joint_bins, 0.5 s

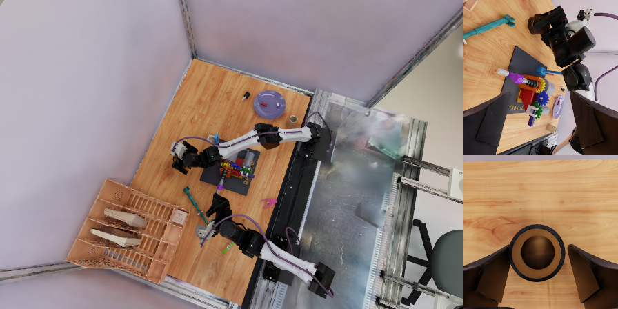R joints 36 152 131 -15 32 21, 583 25 49, 86 -2 -50, -2 -100 0, 83. L joints -8 59 46 -15 13 -62, 322 191 222, 82 -34 -47, 27 -50 82, 84. Camera 214 303 1349, 10 -28 -95, -94 -34 0

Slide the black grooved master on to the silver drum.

128 128 128 128 128 128 255 128 128 128 128 128 128 254
